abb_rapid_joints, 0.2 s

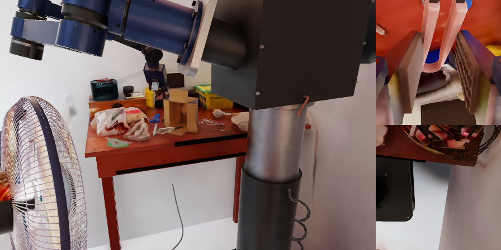R joints -158 -138 -112 84 -112 133, 333 -426 259, 2 1 -100, 0 -100 -1, 75. L joints 4 53 -97 -52 47 119, 594 102 134, 57 -31 -76, 54 84 6, 21. Camera -552 466 405, 86 -38 -33, -40 -92 0
T_ROB_R: MoveAbsJ [-158.3,-138.4,-111.9,83.6,-112.4,133.0], vmax, fine, tool0;
T_ROB_R: g_MoveTo 75.2;
T_ROB_L: MoveAbsJ [4.5,53.1,-97.1,-51.8,47.0,119.3], vmax, fine, tool0;
T_ROB_L: g_MoveTo 21.3;

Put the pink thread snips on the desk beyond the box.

T_ROB_L: MoveAbsJ [4.6,67.5,-78.1,-57.9,44.5,124.9], vmax, fine, tool0;
T_ROB_L: g_MoveTo 3.5;
